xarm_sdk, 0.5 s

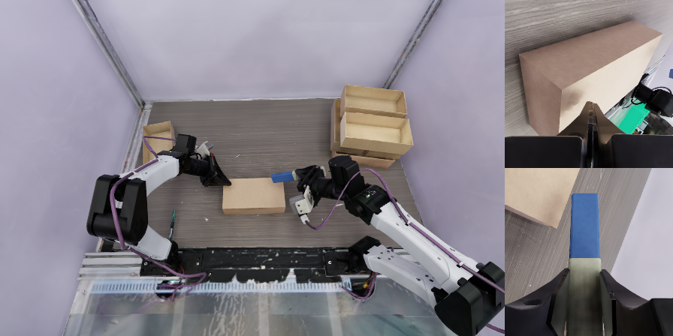R 241 -119 165, 40 72 -57, 47 37 80, 30. L 269 123 82, 16 -72 -67, 18 -65 74, 0. Camera -113 16 856, 49 2 -87, 0 -100 -3
right.set_servo_cartesian([241.2, -118.6, 165.5, 125.1, -10.8, 143.2])
right.set_gripper_position(291)
left.set_servo_cartesian([268.8, 123.2, 82.0, 132.4, 1.4, 13.6])
left.set_gripper_position(0)

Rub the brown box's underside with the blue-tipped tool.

right.set_servo_cartesian([210.7, -131.9, 151.4, 124.7, 7.7, 147.3])
right.set_gripper_position(0)
left.set_servo_cartesian([268.8, 123.3, 81.9, 132.4, 1.3, 13.5])
